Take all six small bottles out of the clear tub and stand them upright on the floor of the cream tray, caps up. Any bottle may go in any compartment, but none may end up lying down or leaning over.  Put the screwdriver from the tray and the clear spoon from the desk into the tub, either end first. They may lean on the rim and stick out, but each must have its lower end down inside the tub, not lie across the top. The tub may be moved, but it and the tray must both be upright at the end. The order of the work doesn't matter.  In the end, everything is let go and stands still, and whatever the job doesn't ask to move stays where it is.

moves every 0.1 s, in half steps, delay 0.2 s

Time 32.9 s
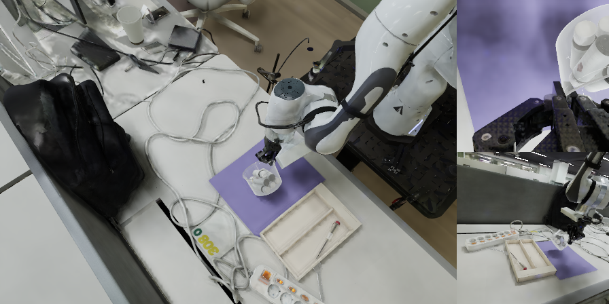C564 R540740357502599486415495448008e613589383

R470536505442502461493
R469538499443502463493
R468540496443502463493
R469532492448504469493
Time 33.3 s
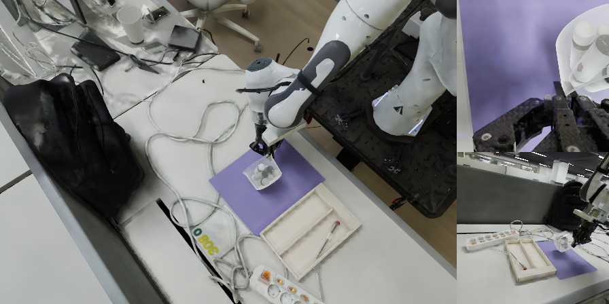C564 R540743362521590462414498449008e603594392

R471526491453504472493
R472514489461504476493
R476506488464504479493
R479498484466504479493
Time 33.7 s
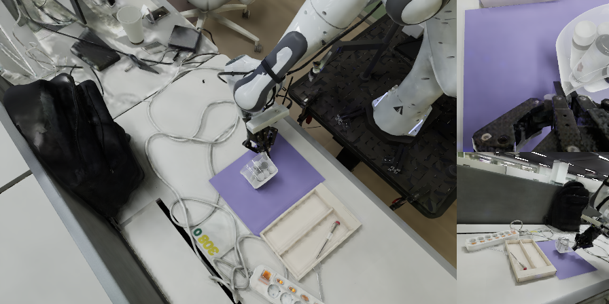C564 R538748364534575444414501449008e591605399

R483496484468504480493
R489494479469504482493
R494494474471506483493
R502492467473506483493
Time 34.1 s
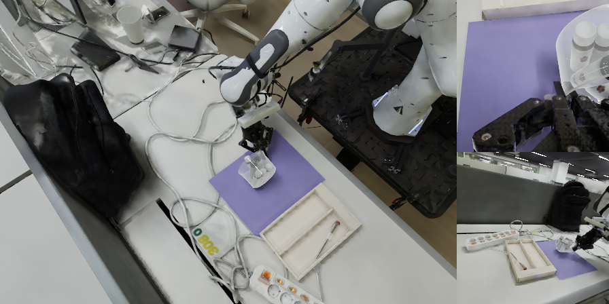C564 R537748364541564435415503448008e585613404

R507492463473506483493
R510490461475504484493
R512490462475504485493
R512488462475506485493
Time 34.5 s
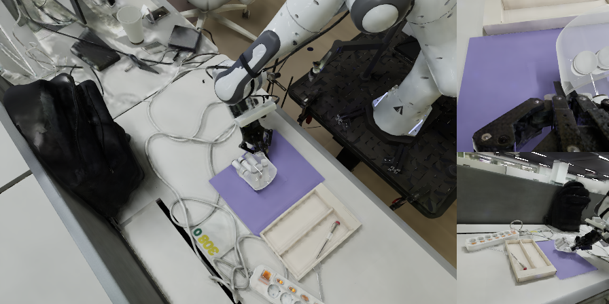C564 R538748361545554429415504448007e582618407

R511488464475506484493
R511490466475506484493
R511490466475506484493
R511492466475506484493
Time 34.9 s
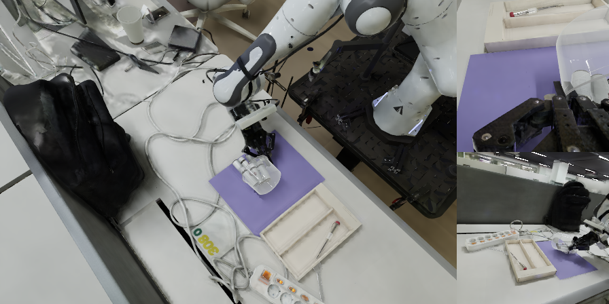C564 R541747357549544425415504448007e580621408

R511494466477506484493
R511494466477506484493
R511492466477506484493
R511492466477506484493
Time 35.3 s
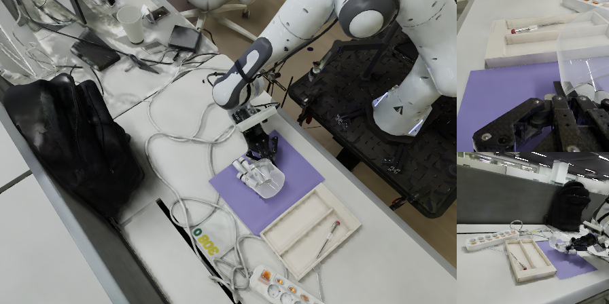C564 R544746353551534421415505447007e579625409

R511490466477506484493
R511490466481506485493
R511488466483506487493
R511486466486506490493
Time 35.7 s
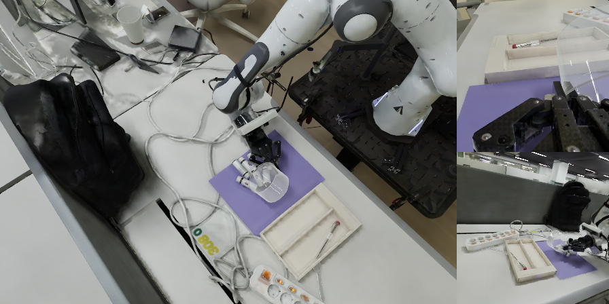C564 R547745348553524419416506447007e577629410

R510484467488506491493
R514482468488506491493
R518480467488506489493
R521482466488506489493
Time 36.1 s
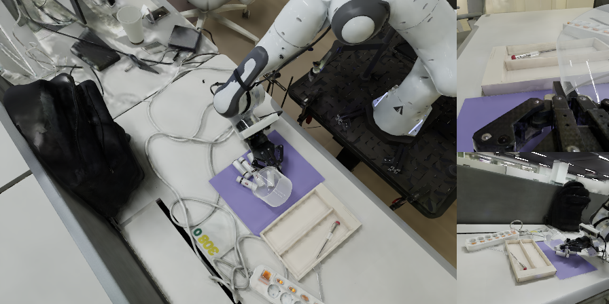C564 R549744344554518418416506446007e577631410

R523482467490506489493
R520484470492506492493
R518486476492506492493
R513488483494506492493
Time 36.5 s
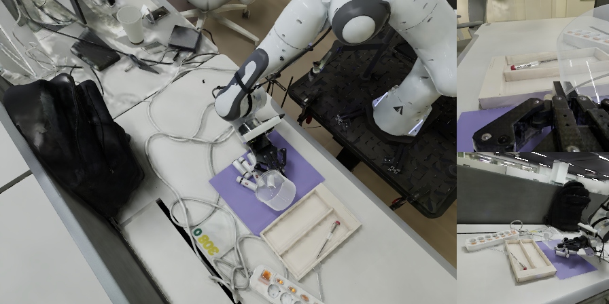C564 R551742340554514417416506446007e576631410

R509490488495506495493
R506492491495506495493
R504492493497506495493
R504492493497506495493
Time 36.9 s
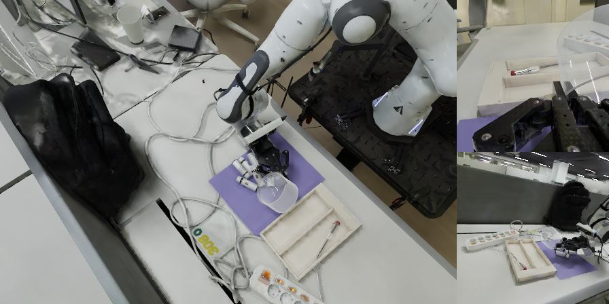C564 R553741339554512417416506446007e576631410

R504492493497506495493
R503492495497504495493
R502494499
R500496500
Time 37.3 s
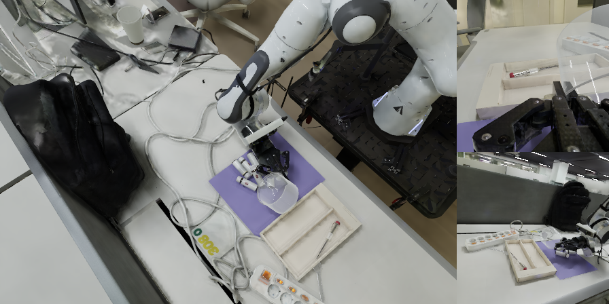C564 R553741338553511416415507447007e576631410

hold
hold
hold
hold
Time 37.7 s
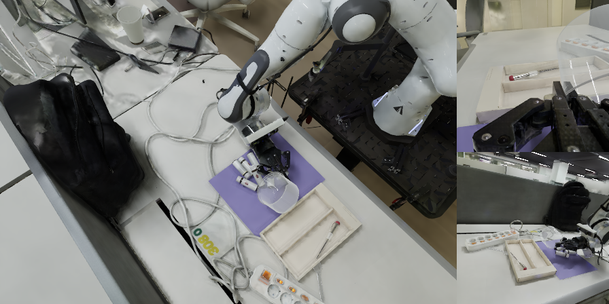C564 R553740338552509415415507448007e577630410

hold
R509482488514500510493
R518464476526500519493
R546444456546500532493
R575426440560498542493
R611422429570496548493
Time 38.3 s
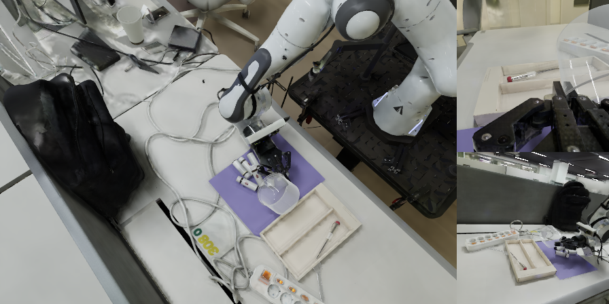C564 R553739336551514415414506449007e579625409

R640426426574496551493
R648444436579498555493
R644462451581500557493
R626478465582502560493
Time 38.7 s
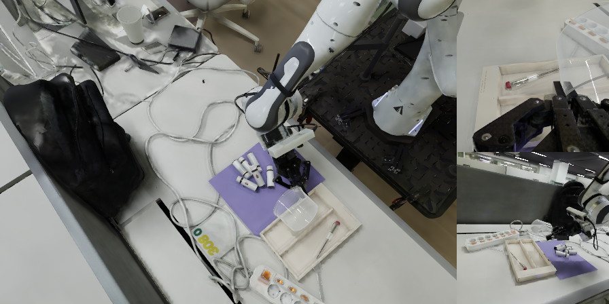C564 R565729322546546424414503449007e597600396

R608484473580504561493
R594486472579504563493
R586486468577502564493
R581486463576500566493
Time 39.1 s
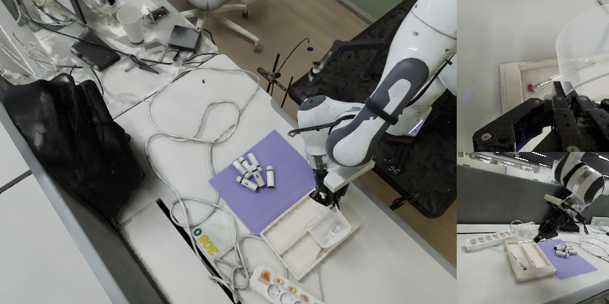C564 R585728312530582450414501449007e626583384

R578486451576500568493e565492489
R578488445572498565493e529500483
R565488444563500563493
R581486430571498571493e483516452
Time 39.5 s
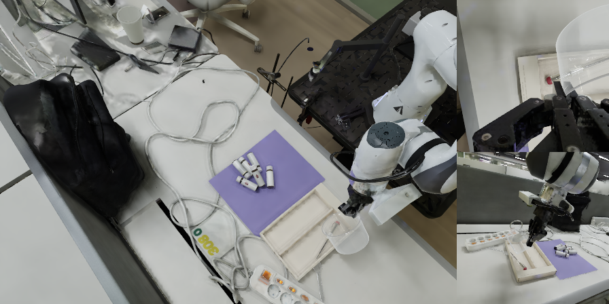C564 R596728309511598481415500448007e640580381

R595494415578498577493e449538413
R603500400584498585493e442564362
R606522382586496592493e504594295
R608546366584496593493e566636242
